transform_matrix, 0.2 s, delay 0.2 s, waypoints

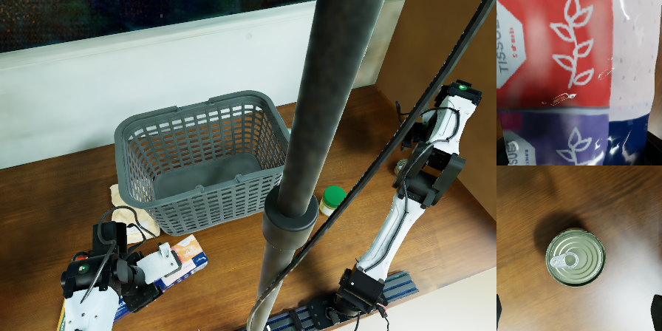R 318 -647 137, 13 -14 -98, -48 -87 6, 104. L 170 205 138, 19 -20 -96, -95 -29 -13, 68. Camera -110 53 886, 57 -18 -80, -31 -95 0
right matrix: 0.866 -0.482 0.133 0.318 -0.465 -0.874 -0.141 -0.647 0.184 0.060 -0.981 0.137; gripper: 0.104
left matrix: 0.258 -0.947 0.192 0.170 -0.936 -0.294 -0.196 0.205 0.242 -0.129 -0.962 0.138; gripper: 0.068

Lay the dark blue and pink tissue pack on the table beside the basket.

right matrix: 0.865 -0.483 0.136 0.318 -0.467 -0.874 -0.138 -0.647 0.186 0.056 -0.981 0.137; gripper: 0.105
left matrix: 0.178 -0.962 0.205 0.162 -0.947 -0.224 -0.229 0.149 0.266 -0.153 -0.952 0.118; gripper: 0.063
